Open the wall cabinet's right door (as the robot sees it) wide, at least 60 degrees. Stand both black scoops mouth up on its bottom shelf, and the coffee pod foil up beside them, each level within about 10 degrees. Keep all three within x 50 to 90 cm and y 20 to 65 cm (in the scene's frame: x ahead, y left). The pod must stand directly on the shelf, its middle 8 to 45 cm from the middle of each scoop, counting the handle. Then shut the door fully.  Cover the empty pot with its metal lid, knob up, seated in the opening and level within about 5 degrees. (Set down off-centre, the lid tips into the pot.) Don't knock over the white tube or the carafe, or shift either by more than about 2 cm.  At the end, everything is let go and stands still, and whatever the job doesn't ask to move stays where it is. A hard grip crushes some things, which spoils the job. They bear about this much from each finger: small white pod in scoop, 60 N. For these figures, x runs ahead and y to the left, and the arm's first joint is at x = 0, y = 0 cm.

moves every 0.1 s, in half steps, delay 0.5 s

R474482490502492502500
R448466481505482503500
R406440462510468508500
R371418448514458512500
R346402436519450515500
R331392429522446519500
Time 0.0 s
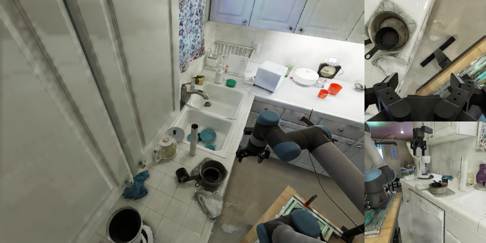C546 R580699368500600496600500494085

R324386426526444520500
R322384424528442521500
R320382422531442523500
R320382422531442525500
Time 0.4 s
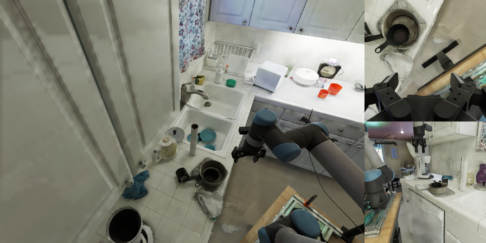C546 R571693365497600500600503506085

R319382420533444525500
R319382420533444525500
R319382420535444524500
R319382420535444524500
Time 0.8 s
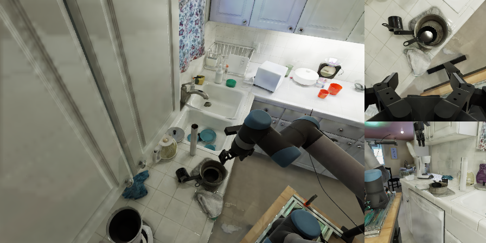C546 R550679356488599508595509529085

R319382420535446524500
R319382420537446524500
R319382420537446526500
R319384420539448526500
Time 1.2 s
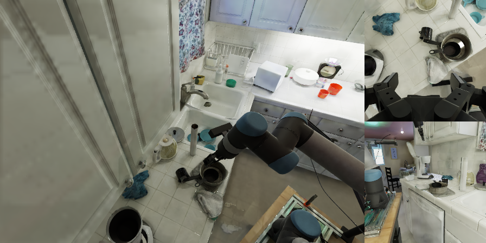C546 R529665348475595517585513552085

R332392426537452524500
R346400432536456522500
R372420445530464519500
R397436457525472516500
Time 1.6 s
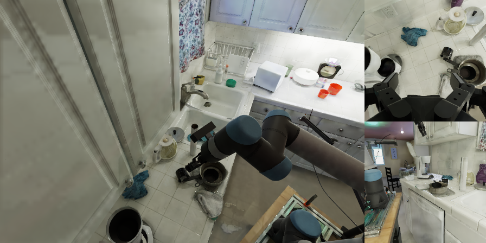C546 R507650339461589524569511571085

R430458472518482509500
R456476483511488506500
R476490490507494503500
R489498496
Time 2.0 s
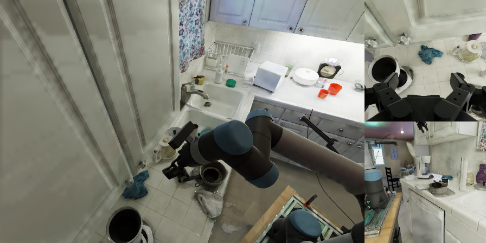C546 R487637330447580528552505585085

R493500497
R498502498
hold
hold
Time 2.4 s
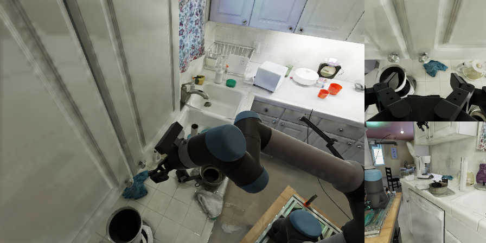C546 R477630326440575529544501590085

hold
hold
R482528511500500498471
R461552521500500498471
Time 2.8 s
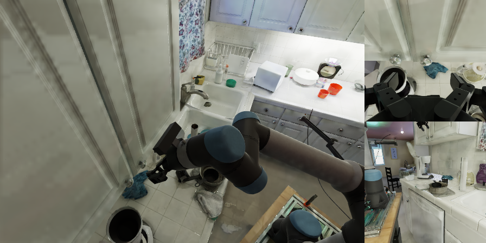C546 R476630326439574529543500590085

R441580533500500498471
R428598541
R432594541498500500481
R437584536
R456560526
R473540517
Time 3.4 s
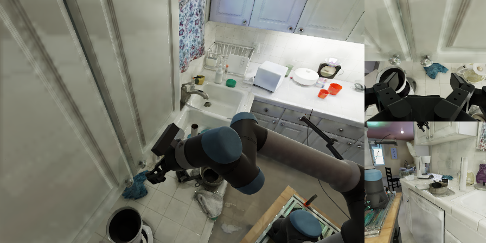C546 R474632326440574529543500590080

R486524511
R493516505
R497510505
R498508502
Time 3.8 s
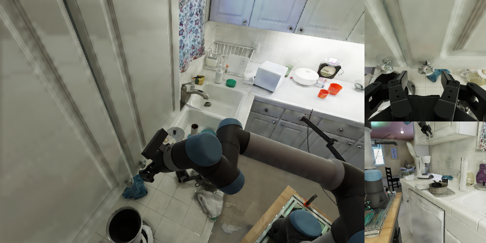C546 R466643331439574529543500590056

R500506502
R500504502
hold
hold
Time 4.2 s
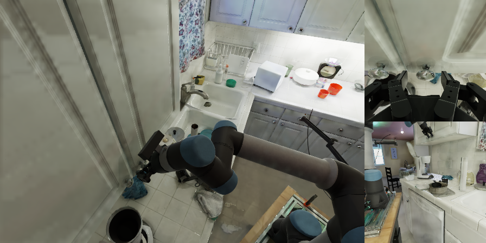C546 R463646332439574529543500590056

hold
hold
R502498500500500500460
R502498500500500500460
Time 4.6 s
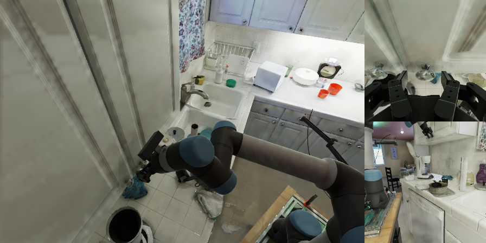C546 R463647332439574529543500590056

R502498500500500500460
hold
R502498500500500500460
R502498500500500500469
R502498498500500500470
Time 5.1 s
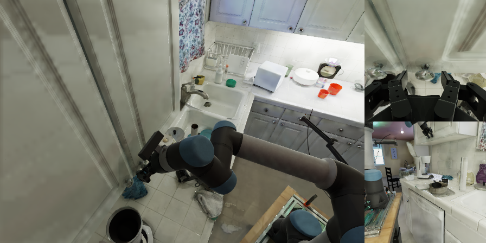C546 R463647332439574528543500590056

R500496498500500500472
R528490487500490502475
R557486476501478504476
R589484466501468504478
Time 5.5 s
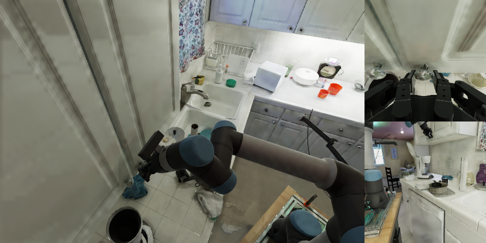C546 R463647333440575529543500590029

R614478457503458506483
R631472458503454508486
R641472461503452508486
R647472468501450508486
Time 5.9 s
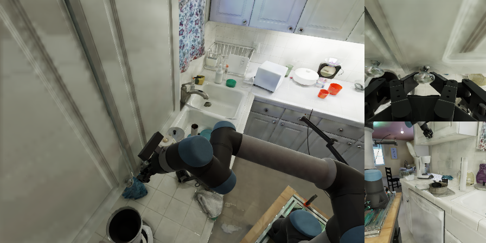C546 R464649332441576528542500591020

R650472473501450508490
R649470482502450510490
R650470489502450510490
R650468498502450510490
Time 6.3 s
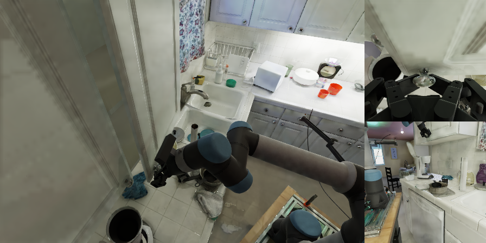C546 R476650329438576518528500596014

R649468506502450510490
R644466513504452509490
R640466520504454511490
R500500500500500500490
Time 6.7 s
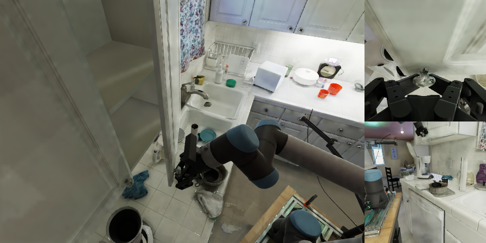C546 R493650326435576504508501600014

R500500500500500500490
R464500490500508500490
R453498488500508500490
R464498490502506502488
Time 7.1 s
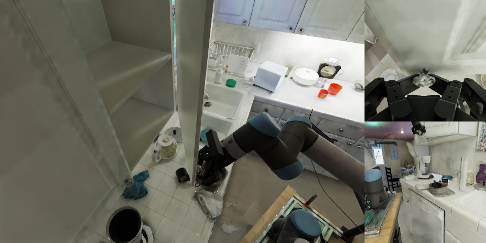C546 R511650328436576489487503599014

R475496494502504502490
R485494497503502504493
R491502497503500504494
R494512499503500504494
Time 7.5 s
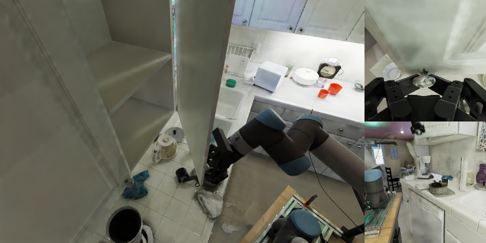C546 R516650328437576486482504598013

R496512499
R497508496
R499504496
hold
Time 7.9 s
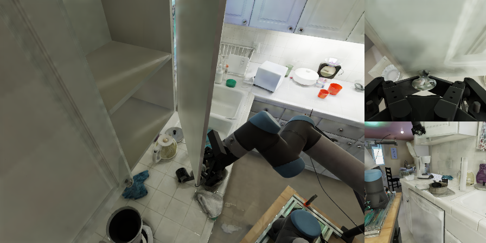C546 R512652327437577487485504599005

hold
hold
hold
hold
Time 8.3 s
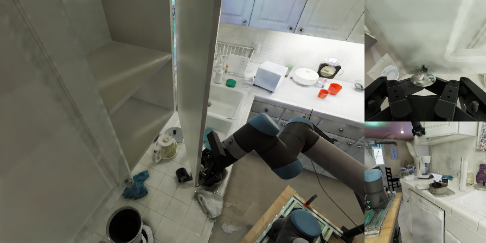C546 R511653327436576488485503599000

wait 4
R502500500500500500540
R502500502500500500540
R504500501500500500540
R504498501500500500540
R505484503500500502540
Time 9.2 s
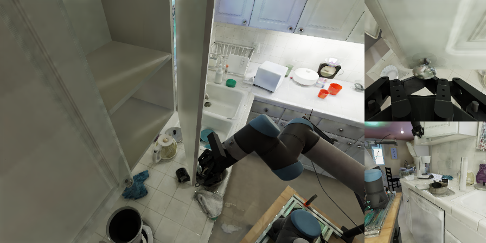C546 R511654327436576488485503599000

R505470503503502504531
R503458506503502504516
R503448506505502505516
R503456506503502504509
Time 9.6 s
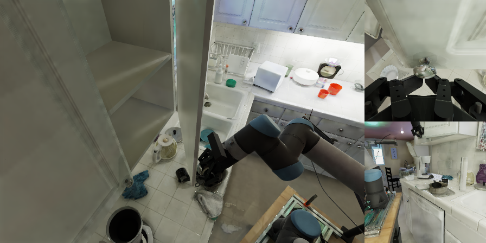C546 R511653327436576488485503599018

R501468506
R501480506
R501488504
R501494504
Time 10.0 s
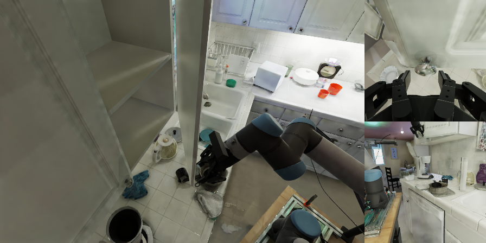C546 R512651327435575489485502599051

R501496504
R501498504
hold
hold
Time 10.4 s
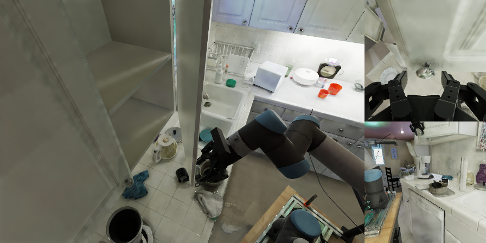C546 R512647327434574490485501599056

hold
hold
hold
R498502500500500500460
